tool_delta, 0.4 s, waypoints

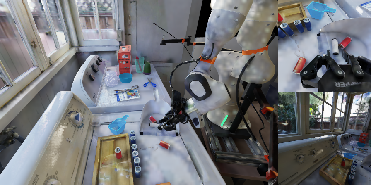R 113 528 510, -68 72 17, 24 0 97, 44. Camera 558, 0 54 84, 100 0 0

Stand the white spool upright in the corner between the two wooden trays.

R503501506499503500500
